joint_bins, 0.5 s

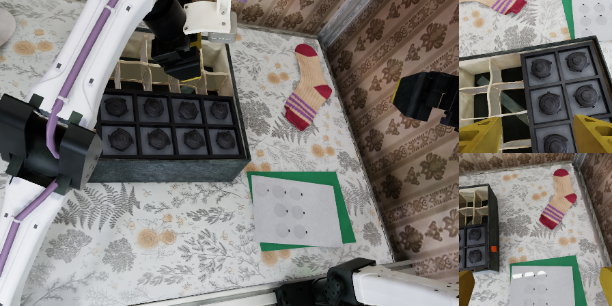R joints 9 70 111 -88 11 11, 240 -298 413, 69 -9 -72, -12 -99 0, 93. L joints -26 143 166 -92 38 65, 408 -14 244, -3 -67 -74, -99 12 -7, 48. Camera 2 197 723, 39 -41 -82, -18 -91 38

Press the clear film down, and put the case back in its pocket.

done
